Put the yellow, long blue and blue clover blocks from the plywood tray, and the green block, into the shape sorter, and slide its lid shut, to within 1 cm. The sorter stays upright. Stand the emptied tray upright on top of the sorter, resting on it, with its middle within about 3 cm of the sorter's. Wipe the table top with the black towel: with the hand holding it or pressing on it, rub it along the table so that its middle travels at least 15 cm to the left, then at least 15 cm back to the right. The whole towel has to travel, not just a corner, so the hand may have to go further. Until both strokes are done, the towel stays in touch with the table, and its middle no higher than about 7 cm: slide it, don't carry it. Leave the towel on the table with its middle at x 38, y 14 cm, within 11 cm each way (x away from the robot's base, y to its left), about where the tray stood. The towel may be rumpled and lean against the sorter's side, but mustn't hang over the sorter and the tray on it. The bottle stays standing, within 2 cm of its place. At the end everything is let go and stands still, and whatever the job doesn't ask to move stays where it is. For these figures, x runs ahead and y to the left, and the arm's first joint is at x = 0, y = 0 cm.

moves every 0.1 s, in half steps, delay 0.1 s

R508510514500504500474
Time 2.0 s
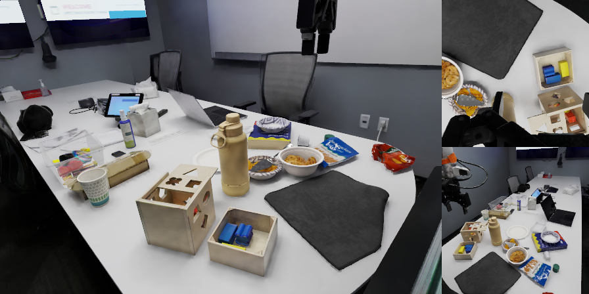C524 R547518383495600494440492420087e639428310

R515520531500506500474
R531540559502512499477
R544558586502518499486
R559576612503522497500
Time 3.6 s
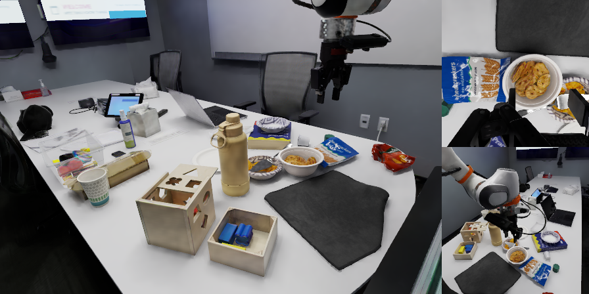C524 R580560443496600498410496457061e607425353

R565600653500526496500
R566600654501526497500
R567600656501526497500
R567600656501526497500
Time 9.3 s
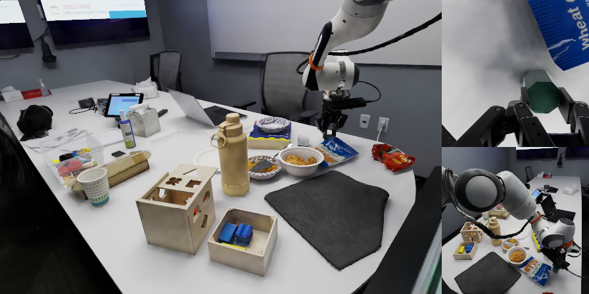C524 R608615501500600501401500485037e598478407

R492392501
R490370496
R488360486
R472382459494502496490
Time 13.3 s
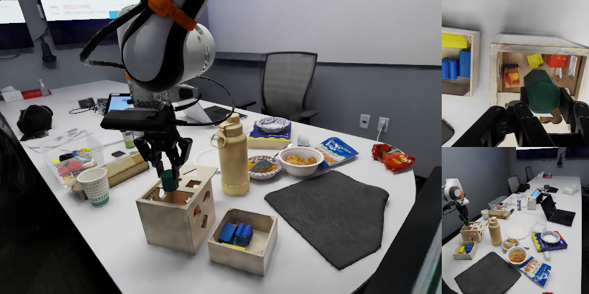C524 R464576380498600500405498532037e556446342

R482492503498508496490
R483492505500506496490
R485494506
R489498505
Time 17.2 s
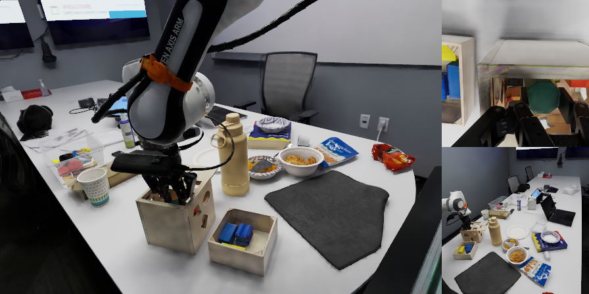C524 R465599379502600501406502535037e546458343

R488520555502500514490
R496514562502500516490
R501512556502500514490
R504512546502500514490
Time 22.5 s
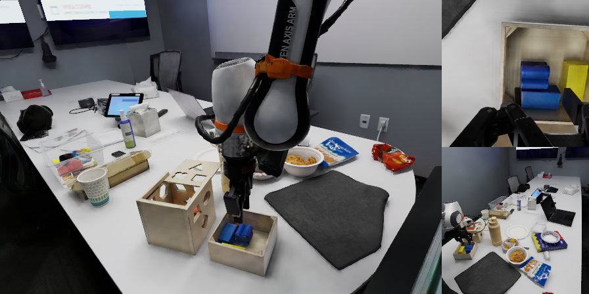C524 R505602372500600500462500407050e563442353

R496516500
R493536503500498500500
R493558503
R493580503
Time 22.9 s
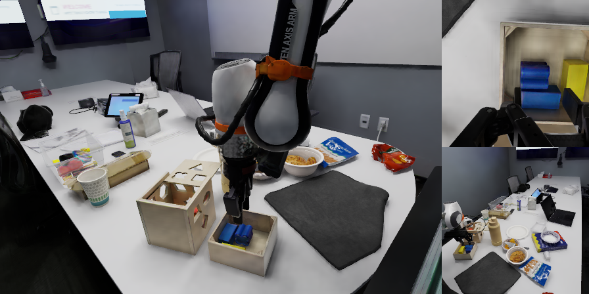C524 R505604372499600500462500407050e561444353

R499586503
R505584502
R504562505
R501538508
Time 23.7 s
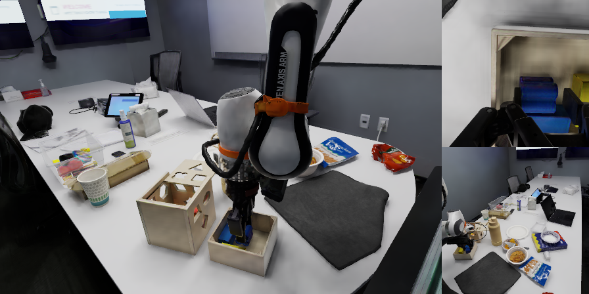C524 R505616371499600499462498407050e555452356

R500506506
R501506502
R500506500501500497460
R500504500499500498460
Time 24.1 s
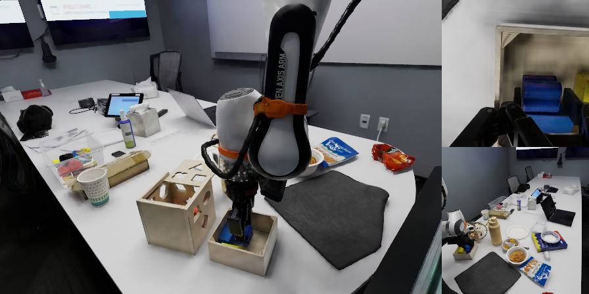C524 R505616372500600500463500407047e554453356

R500502500499500498460
R502500499499500498460
R503500501499500498460
R503500501499500498460
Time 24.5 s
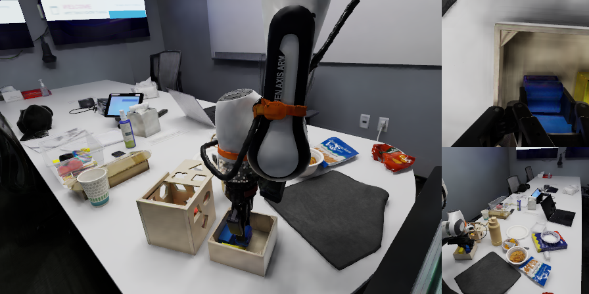C524 R505617372500600500463500407039e554453356

hold
hold
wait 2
R516488491
R530476483
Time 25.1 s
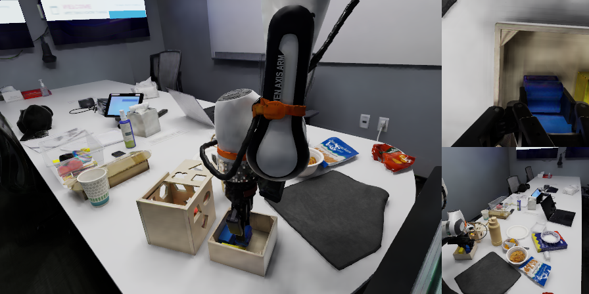C524 R505616372500600500463500407039e554453355

R534450482
R535422481
R526386485
R518358486
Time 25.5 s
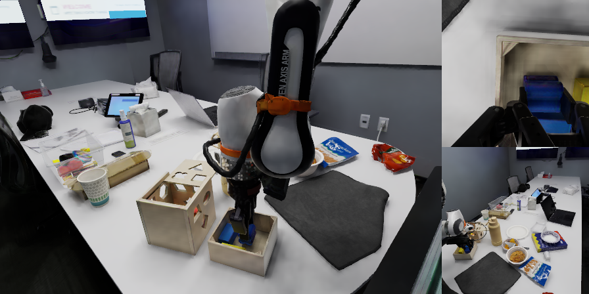C524 R508612371501600500463500407039e558448354

R504352490501512502490
R494358490499524503490
R472374496499548503490
R454390498499568503490
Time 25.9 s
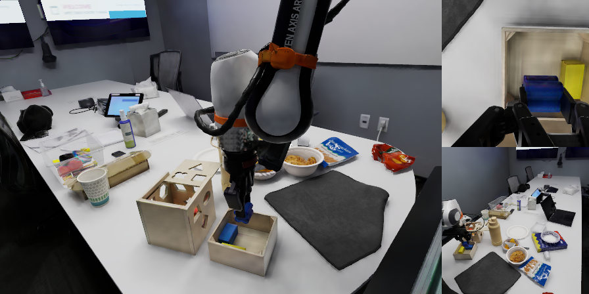C524 R505596372501600501457501410039e566439350

R437404500499582503490
R424412504499588503490
R416426507499592503490
R413436510497592503490
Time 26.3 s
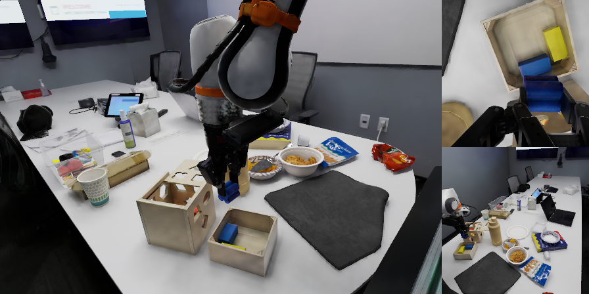C524 R495582374501600501422501437039e572434345

R408450512497592503490
R402462515496592502490
R392484517498592501490
R382500519498592501490
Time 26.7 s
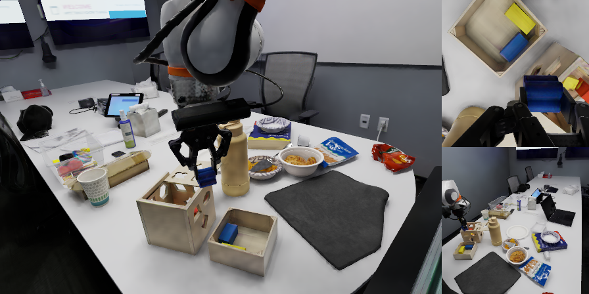C524 R484574376500600501404500473039e570435344

R381518517498588501490
R381528517498586501490
R402528515497570499490
R420524511497554499490
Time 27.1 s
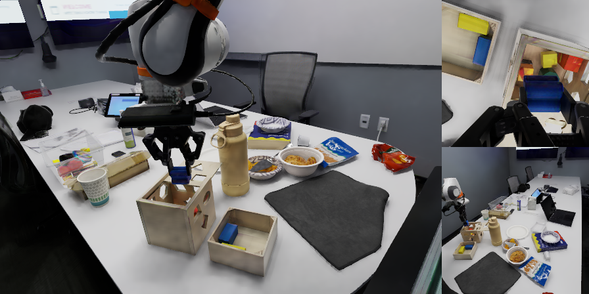C524 R468575379500600501402500521039e560443343

R446516505496534502490
R468508500496518502490
R481502497496510502490
R491498493496506502490
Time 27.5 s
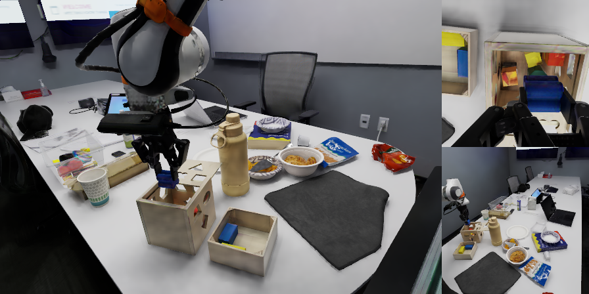C524 R462577381501600502406500533039e555448343

R492498492
R494498490
R494498492
R498500494
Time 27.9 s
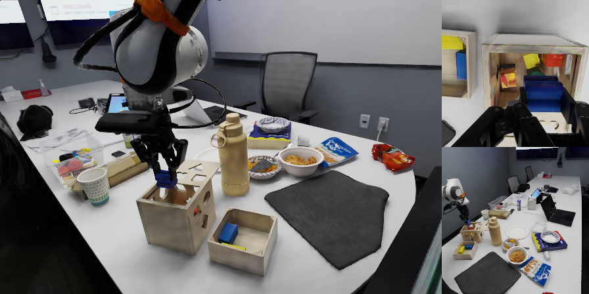C524 R461577380500600500406500535039e554448343

hold
hold
hold
hold
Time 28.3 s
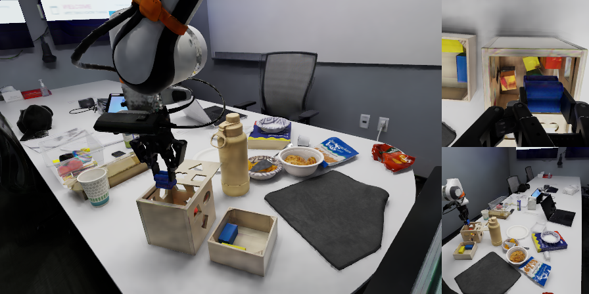C524 R461577380500600500407500536039e554449343

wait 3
R499518503
R499536503
R497558503502500504490
R493574505502500506490
R492584506504498509490
R491588504505498511490
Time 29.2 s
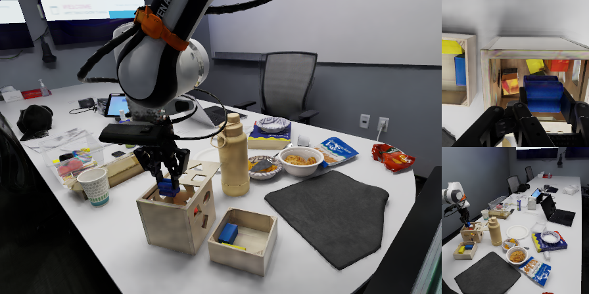C524 R462584380501600500407501536039e551451343

R490586502503498512490
R490582498502498510490
R492566497501498508490
R492552497499498509490
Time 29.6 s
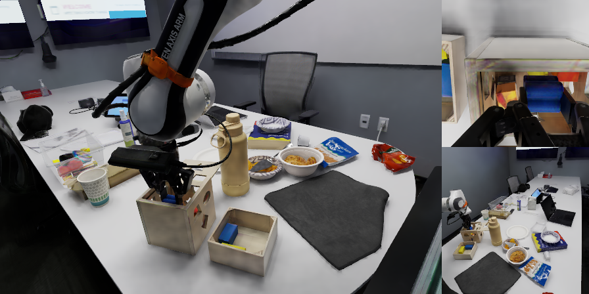C524 R462597381499600502407498536039e547457344

R488530498499500507490
R487514499499500507490
R485502500499500507490
R485498500499500507490
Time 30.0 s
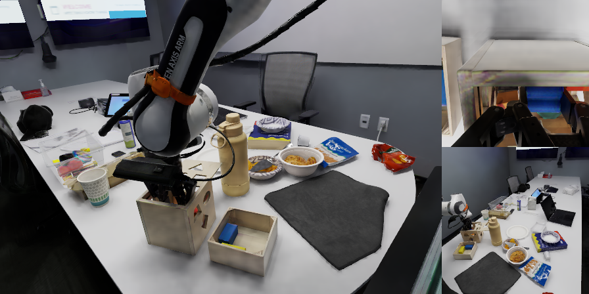C524 R463602381498600503407497536039e545461344

R489498500499500507490
R491500499499500507490
R494502500498500505514
R497502499499498503509
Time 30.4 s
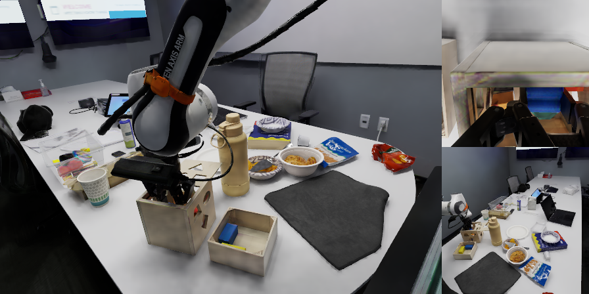C524 R461602381496600502407495536039e545461345

R502502499499498503509
hold
hold
hold
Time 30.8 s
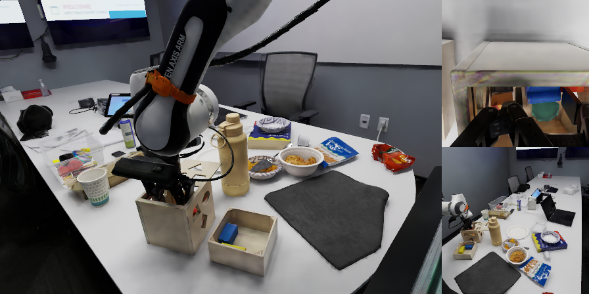C524 R461602381495600502407495535048e545461346

hold
R504498498
R504498498
R504498498
hold
R517488495
R532478489
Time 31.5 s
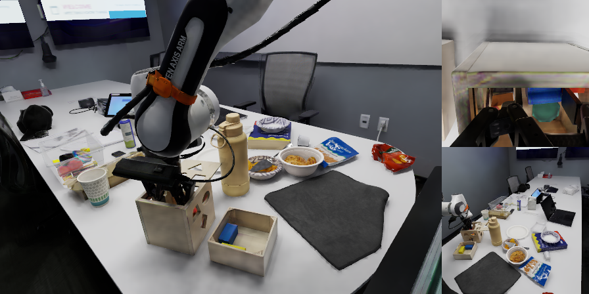C524 R461603381495600502407494535048e546460345

R532448489
R530420488
R522392491
R520372492
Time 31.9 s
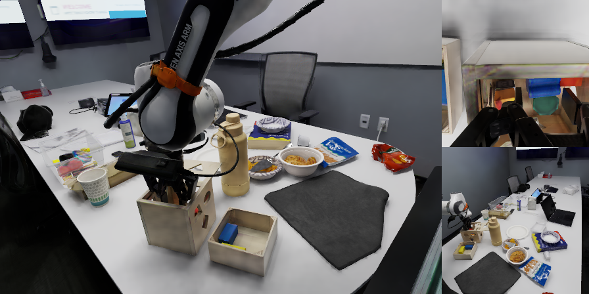C524 R462596380492600502407492536048e549455345

R531378487500492494460
R543392484501484491460
R571426473502460490460
R592456466504438490463
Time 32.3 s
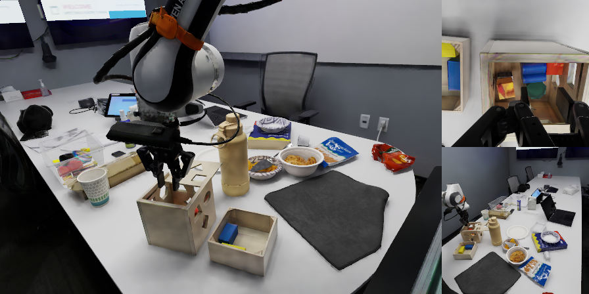C524 R463581379491600500405492531032e556447343

R610486457504426490472
R614502451503422492481
R601512456504420494490
R589516465505420496500
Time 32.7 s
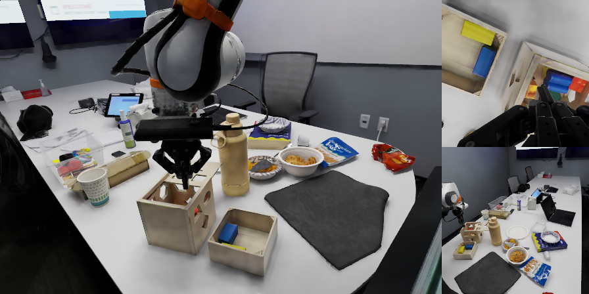C524 R476580372496600498400496497000e563440342

R581528471506418498500
R577538472504414498500
R579548472504412498500
R579552472504412498500
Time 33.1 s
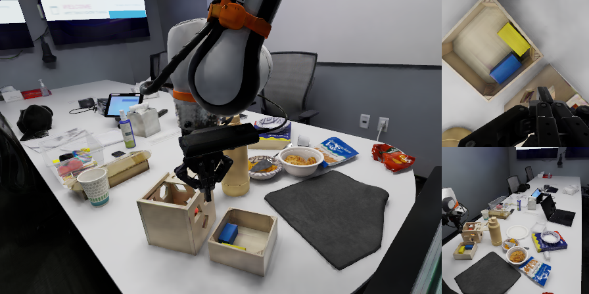C524 R488586366498600498410497456000e566437343

R577554472506412500500
R575556471506412500500
R570558471504414498500
R567560472504416498500
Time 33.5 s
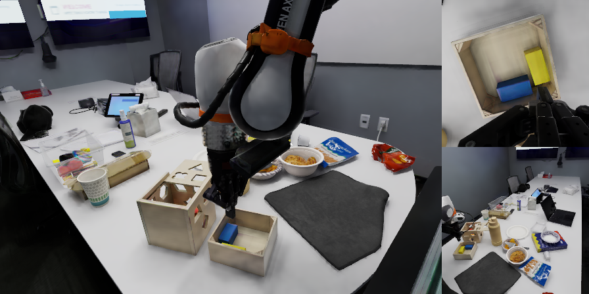C524 R501595360499600499442499418000e566438345

R548550480502432499500
R536542487502448499500
R516526496502468499500
R503514503503482501500
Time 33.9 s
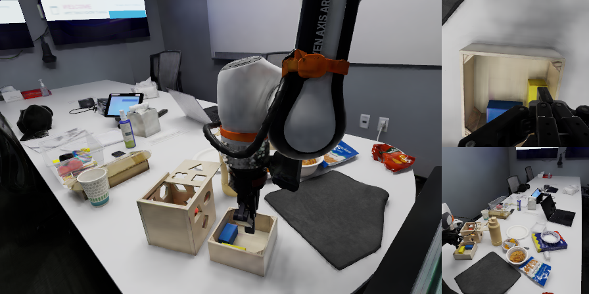C524 R509601356500600499469499405000e565439346

R494506507503492501500
R493504509
R493504509
R493504509
